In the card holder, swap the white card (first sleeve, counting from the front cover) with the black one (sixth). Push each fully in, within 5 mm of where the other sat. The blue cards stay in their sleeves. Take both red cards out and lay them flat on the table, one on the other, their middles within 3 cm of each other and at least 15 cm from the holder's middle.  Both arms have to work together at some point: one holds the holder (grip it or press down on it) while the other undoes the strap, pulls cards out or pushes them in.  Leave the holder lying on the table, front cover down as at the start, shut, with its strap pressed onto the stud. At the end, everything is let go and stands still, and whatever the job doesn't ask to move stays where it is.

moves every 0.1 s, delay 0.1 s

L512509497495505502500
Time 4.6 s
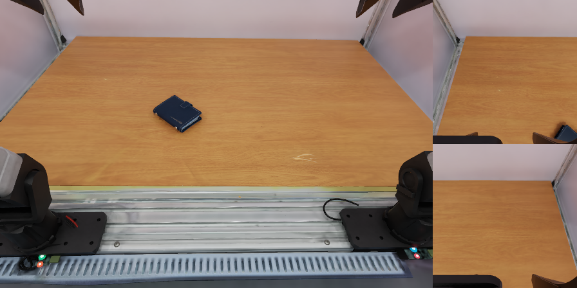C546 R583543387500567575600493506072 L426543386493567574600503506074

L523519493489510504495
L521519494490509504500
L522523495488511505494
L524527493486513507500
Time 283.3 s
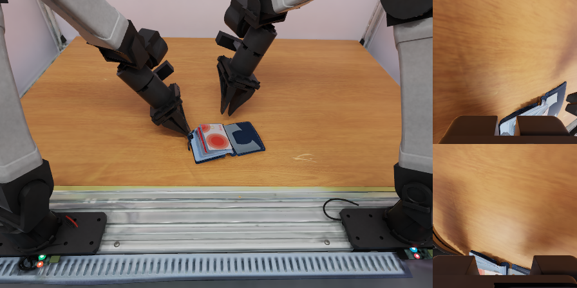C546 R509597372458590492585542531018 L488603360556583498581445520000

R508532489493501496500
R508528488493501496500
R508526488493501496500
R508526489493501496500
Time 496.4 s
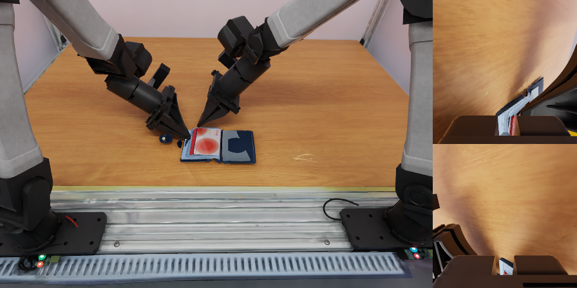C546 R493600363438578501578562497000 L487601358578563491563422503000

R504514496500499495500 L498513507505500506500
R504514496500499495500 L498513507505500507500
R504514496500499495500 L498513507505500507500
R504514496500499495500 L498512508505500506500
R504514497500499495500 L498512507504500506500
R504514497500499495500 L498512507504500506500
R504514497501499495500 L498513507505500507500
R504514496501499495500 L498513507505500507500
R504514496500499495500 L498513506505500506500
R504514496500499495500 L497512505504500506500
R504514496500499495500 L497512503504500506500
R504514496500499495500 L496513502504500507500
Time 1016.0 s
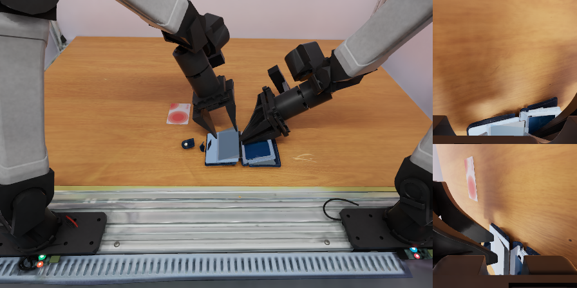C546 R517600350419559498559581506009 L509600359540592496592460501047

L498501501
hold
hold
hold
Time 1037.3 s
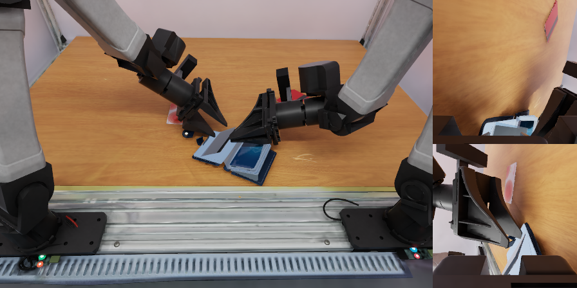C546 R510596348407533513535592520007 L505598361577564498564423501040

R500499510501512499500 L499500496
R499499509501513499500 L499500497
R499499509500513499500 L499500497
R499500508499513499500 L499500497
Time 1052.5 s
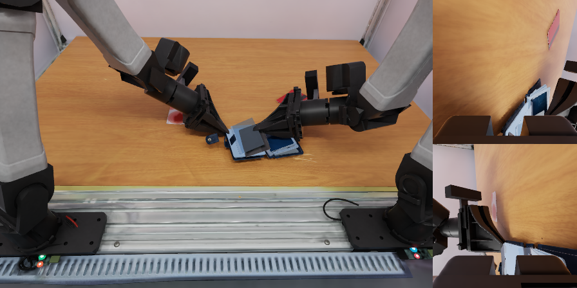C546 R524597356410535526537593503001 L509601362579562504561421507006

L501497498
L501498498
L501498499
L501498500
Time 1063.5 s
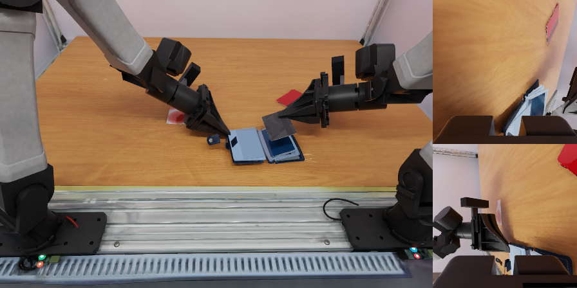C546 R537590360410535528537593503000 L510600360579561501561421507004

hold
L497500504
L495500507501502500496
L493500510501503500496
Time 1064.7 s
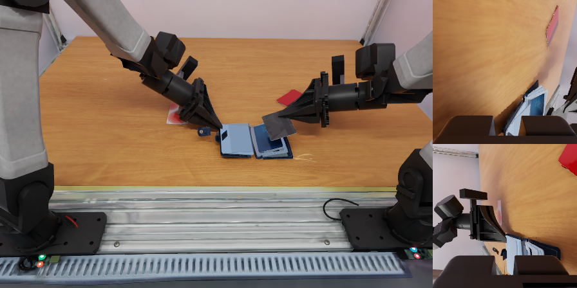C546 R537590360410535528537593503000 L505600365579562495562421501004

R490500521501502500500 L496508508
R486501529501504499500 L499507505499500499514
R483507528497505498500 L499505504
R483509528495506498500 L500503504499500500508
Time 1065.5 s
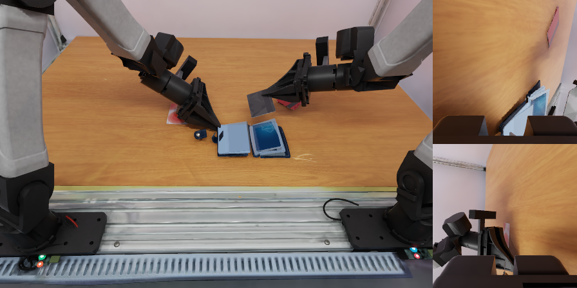C546 R529587377412532535538592510000 L504601367579561495561421499011

R475518527495504497500 L488499503
R472521526495504496500 L487493502498499504508
R471522526495504496500 L486487502499499509508
R471523526495504495500 L485482506502498514513
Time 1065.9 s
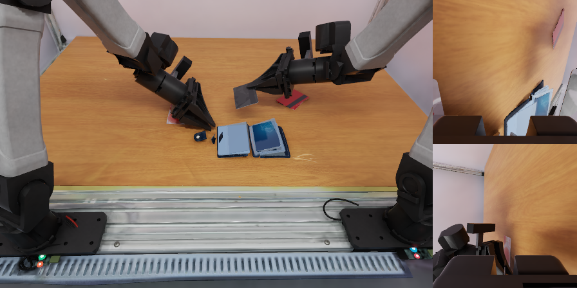C546 R521588386413534536540591509000 L500601366577564492564423503017

R471524526495503495500 L485480513506497516507
R474528517495503496500 L487476518509497515512
R476532507496503497500 L487474519509497515507
R478536500495503497500 L487482517507498518511
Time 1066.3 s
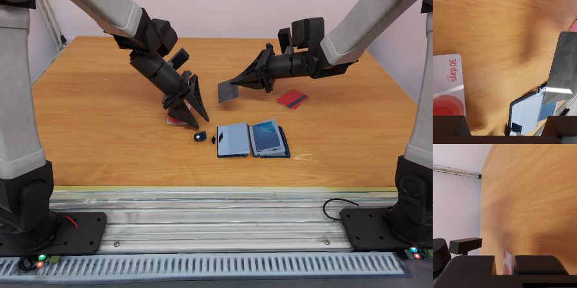C546 R511591394414536537542590510000 L494597366563577491577437505033

R478536499494503498500 L488490517507499520505
R485530500495503498500 L487495518507499522510
R493526500496503498500 L488498516506500523506
R498523500496503498500 L488502515504500524511
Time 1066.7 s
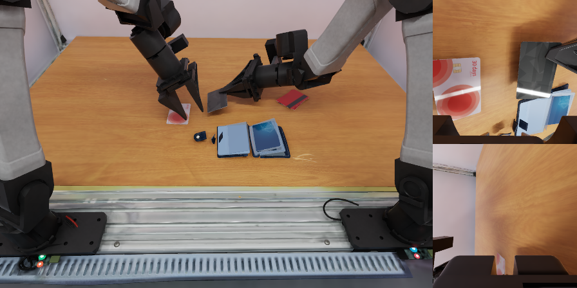C546 R505598393415538536543590508000 L489593369545589494589455504045

R499523500496502499500 L487507515503499524507
R498521498496502497514 L485509513502499525511
R498518498496501496508 L485508513502499525506
R497514498497501495510 L486507514503499525510
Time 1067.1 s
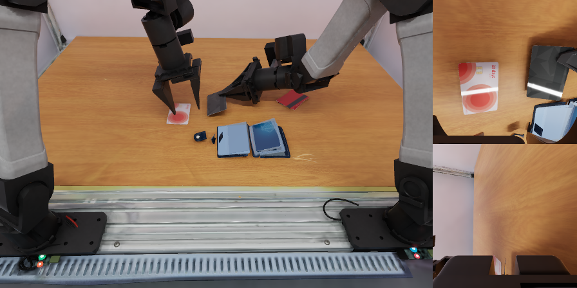C546 R505600394416538537544590507007 L485593371521598494598479502059

R496512497497501494500 L487506514503498525506
R496510497499501494512 L491506511503497517500
R496506498500500494506 L496506509503497509500
R500503500502500491500 L499505506501496504500
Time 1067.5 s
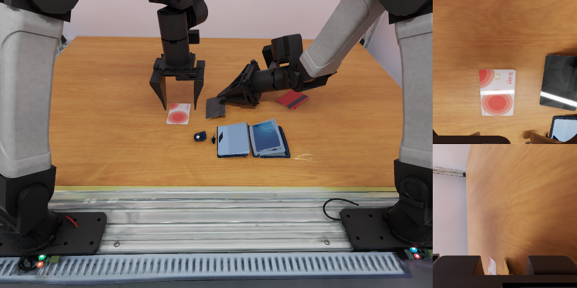C546 R505603393418544536548588503015 L481594374499600496600501499068

R503501501503500487500 L502504504500496502500
R505500502504500484500 L504504502500496501500
R505500503506500483500 L504504501499497500500
R507500504507500488500 L504503500
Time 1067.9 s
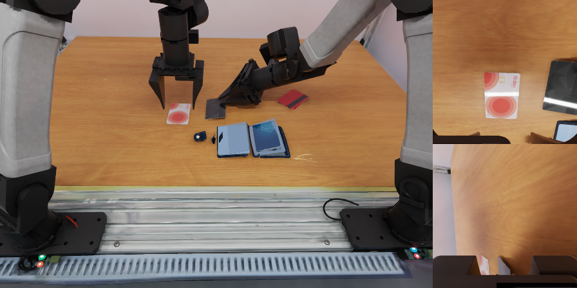C546 R506603392424555534558581500017 L480594375497600497600503501068

R510500505507500493500 L504502500
R512501503504500496500 L503500500
R513501500502500497500 L502499500
R516501500
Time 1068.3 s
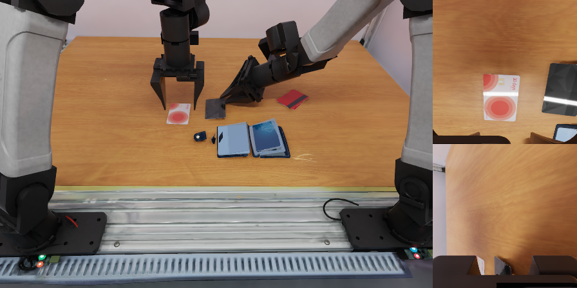C546 R508603393427558536564577505017 L481595376496600496600504502068

R516501498
R515495493500499502500
R513492488499499504500
R510491485498498506500
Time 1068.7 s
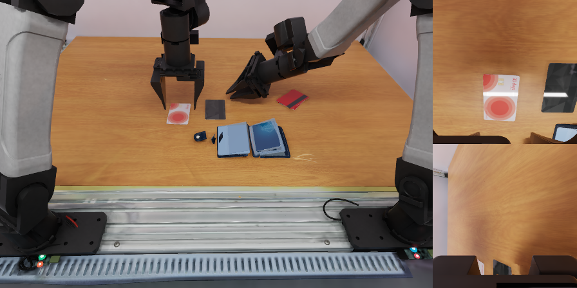C546 R512600395427557538563577506017 L481595376497600496600504502068

R506496486498498504500
R505498486497499504500
R505499486497499504500
R506497487497500505500
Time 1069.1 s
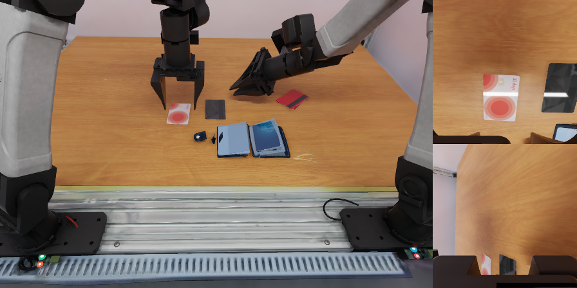C546 R514597394424553538559580508017 L481595376496600496600504502068

R506496488497500505500
R506497488496500504500
R506497488496500504500
R505500489496500503500
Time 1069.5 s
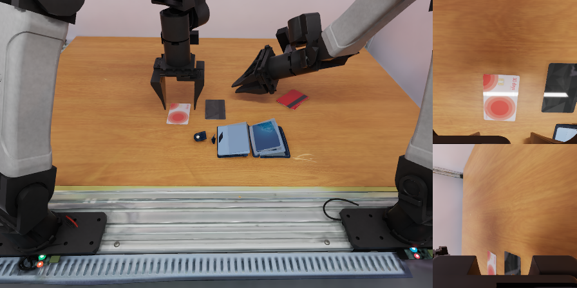C546 R515594393421549538555583508017 L481595376496600496600504502068

R504503489496500502500
R503505490497500501500
R502506490497500501500
R503506490497501501500
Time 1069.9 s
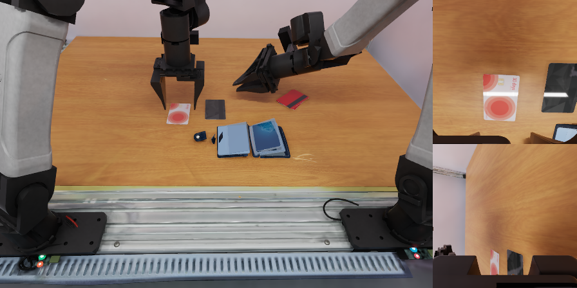C546 R515593393420548537554584508017 L481595376496600496600504502068

R503506490497501500500
R502505492497500500500
R501502497
hold
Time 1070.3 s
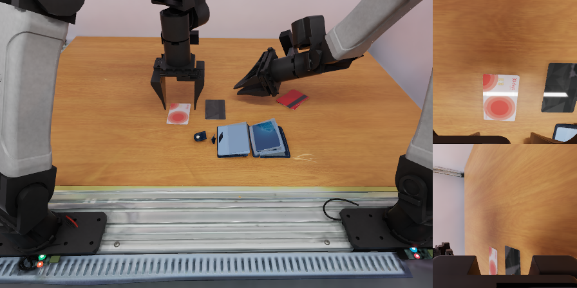C546 R516594391420548537554584506017 L481595376497600496600503502068

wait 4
L498506500500501501500
L495512500500503501500
L491517498500505501500
L489520498500506501500
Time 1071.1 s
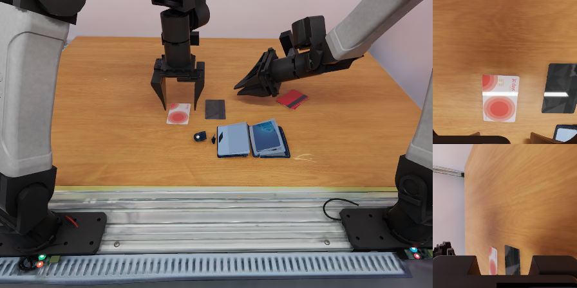C546 R516594391420548536553584505017 L481596376497600497600503501068

L489517494498505502500
L491515495498503502500
L493516496
L493517496
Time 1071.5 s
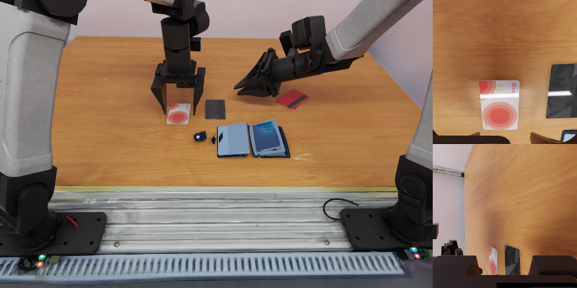C546 R516594391420548536553584505017 L481600376497600497600503497068

L492515495
L493513495
L493513496
L493513496
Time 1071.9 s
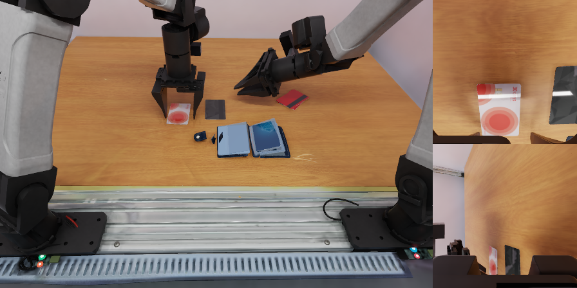C546 R516594391420548536553584505017 L480602376497600497600503496068

L493514495
L493512495499501502495
L493509495499501501495
L493507496499501501494
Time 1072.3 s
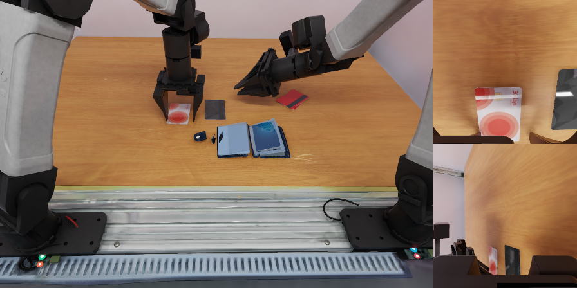C546 R516594391420548536553584505017 L480604376497600497600503496063

L493506496
L493506496
L493506496
L493506496
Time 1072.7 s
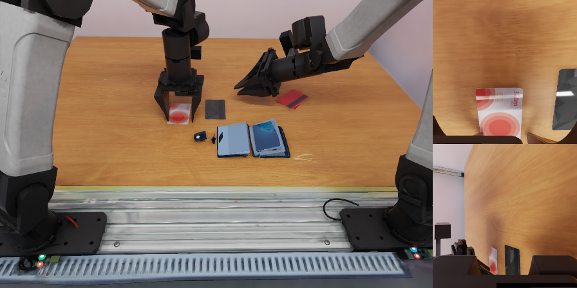C546 R516594391420548536553584505017 L480605376497600497600503496059

L493506496
L493506496498500502495
L493506496498500502495
L494505496498499502494
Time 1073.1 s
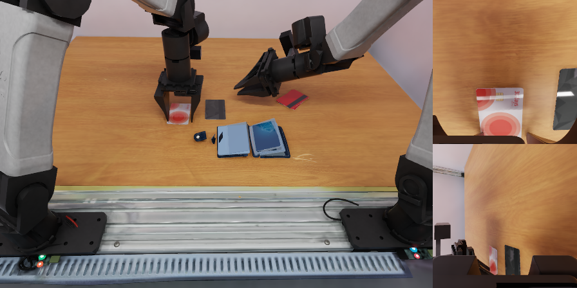C546 R516594391420548536553584505017 L480605376497600497600503495054

L497505496
L497505496
L497505496
L497505496499500501495
L497505496499500501495
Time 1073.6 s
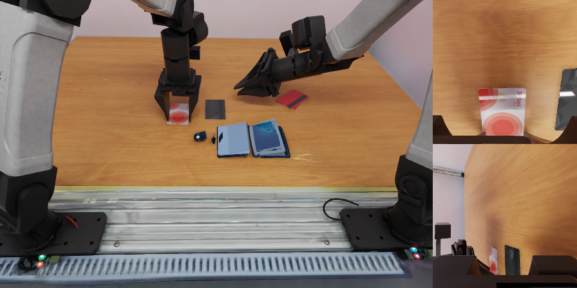C546 R516594391420548536553584505017 L479605376496600497600504495050

L497505496498500501493
L498505496498499501495
L498505496499499500495
L497506496
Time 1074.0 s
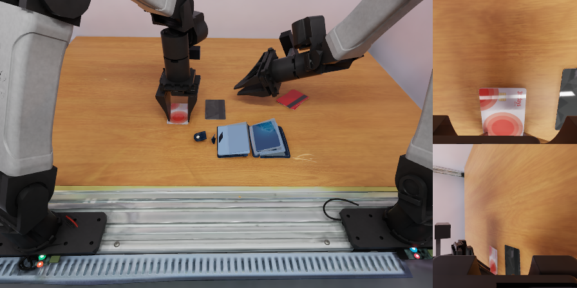C546 R516594391420548536553584505017 L479605376497600497600503495045

L497506496
L497505496
L496505496
L496505496
L497505496
L497505496
L497505496
L497505496
L497505496
L497505496
L497505496
L497505496
L497505496
L497505496
L497505496
L497505496
L497505496
L497505496
L497505496
L496505496498500502505
L496504496498500502505
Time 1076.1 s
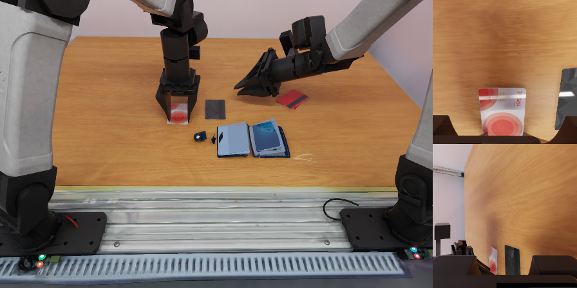C546 R516594391420548536553584505017 L480605376497600498600503495045

L495504496498499502511
L495503496498500502508
L494503497499500502512
L493502497499499502508
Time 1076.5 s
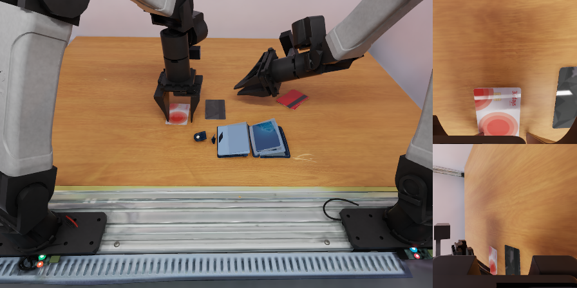C546 R516594391420548536553584505017 L480605375498600497600501495058

L493503497499500501505
L492504497
L492505497499500500500
L492506498498500499500
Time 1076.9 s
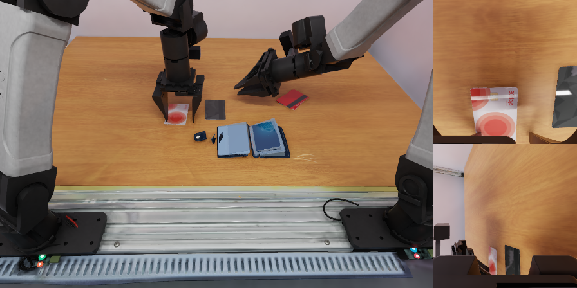C546 R516594391420548536553584505017 L480604375499600497600501495064

L491506498
L491506497
L492506497
L492506497
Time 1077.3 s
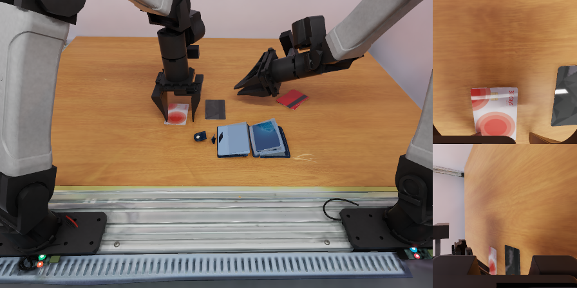C546 R516594391420548536553584505017 L480604375502600496600498496064

L492506497
L492506497
L491507497
L491506498
L491507497
L491506497
L492507497
L492507497
L492507497
L496503498499500501500
L500499499500500500500
L499495500
L499491500
L495492500500500501500
L492494501501500502500
L489495502501500503507
L487496501501499504507
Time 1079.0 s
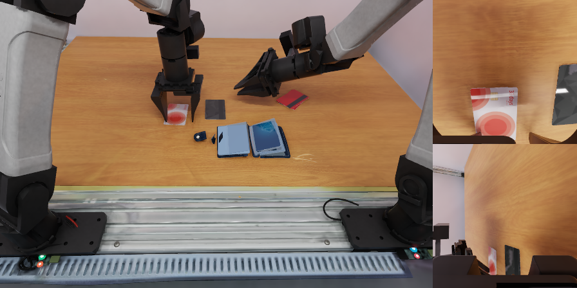C546 R516594391420548536553584505017 L480604375502600496600498495065

L488496501501500504500
L489496501501500504500
L491495501501500503500
L492497501
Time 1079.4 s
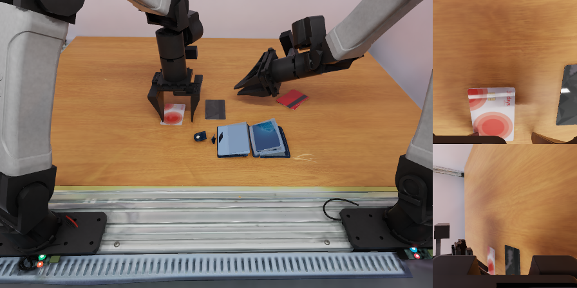C546 R516594391420548536553584505017 L479604375500600495600500496071

L493499501
L493501500
L493502499
L493504499
L493506499
L493506499
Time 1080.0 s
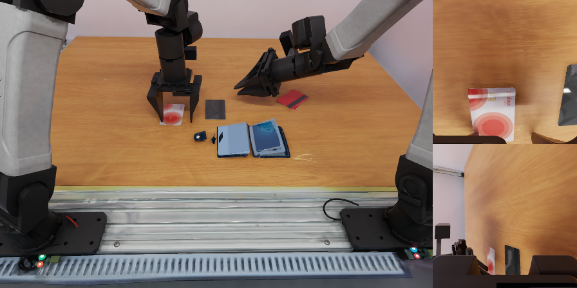C546 R516594391420548536553584505017 L478604375500600495600500496071

L493505499
L493505499
L493505499
L493505499
L493505499
L493505499
L493506499
L493505499
L493505499
L493505499
L493505499
L493505499
L493505499
L493505499
L497502499500500501500
L500498499499500500500
L500495499
L499491500
L499488501
L501485503
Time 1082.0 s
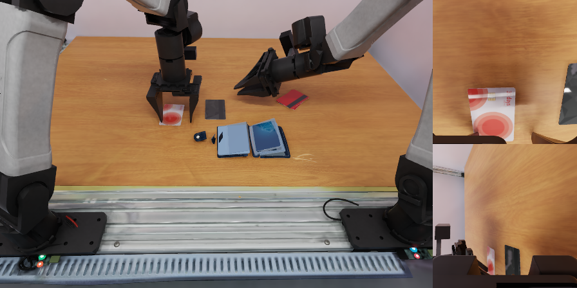C546 R516594391420548536553584505017 L478604374499600494600500496071

L502482506503500499500
L504479509504500498500
L504480510504500498500
L504482510505500498500
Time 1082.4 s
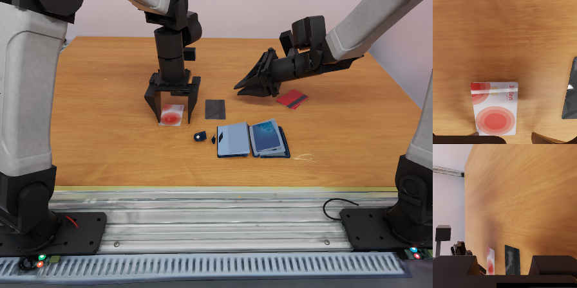C546 R516594391420548536553584505017 L477603373498600492600502496071

L504484510505500498500
L503485509505500498500
L504485509505500498500
L503485508504500498500
L503485508504500498500
